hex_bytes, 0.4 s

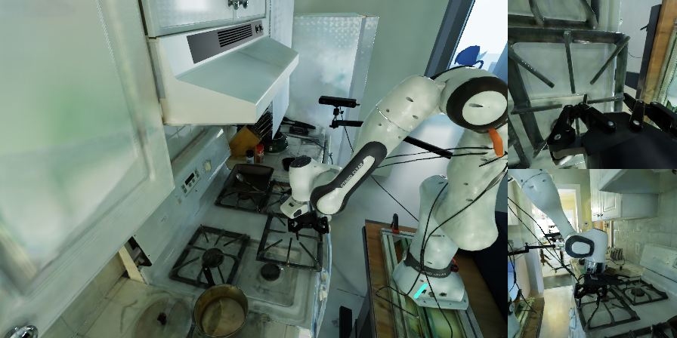R 212 755 679, 19 98 -6, 95 -20 -25, 84. Camera 803, 0 54 84, 100 0 0

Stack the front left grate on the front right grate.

84A84B65782C8007F581D
